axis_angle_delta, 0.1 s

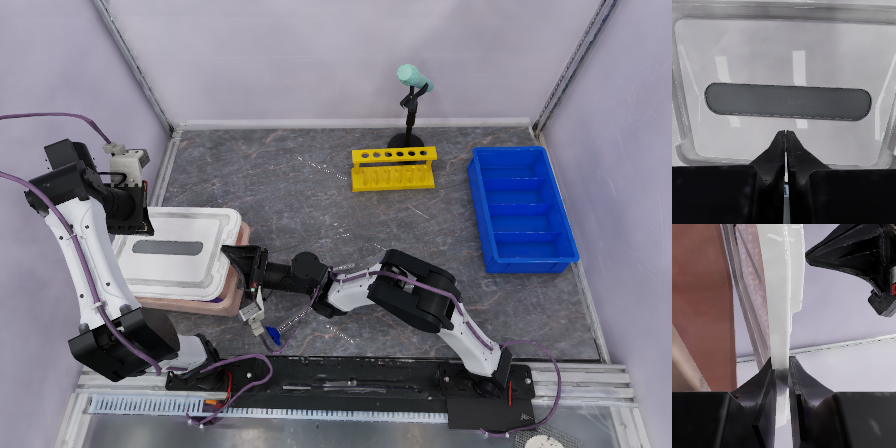R 217 259 191, 7 98 18, -1 -18 98, 9. L 238 401 261, 44 -8 -90, -5 -100 7, 0. Camera -154 -13 967, 50 4 -87, 3 -100 -4

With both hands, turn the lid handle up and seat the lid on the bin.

right position: -0.1 -0.2 -0.6; rotation: -0.43 0.76 0.49 1.0; gripper: 0.0
left position: -0.3 1.1 -1.6; rotation: 0.17 0.98 -0.04 11.7
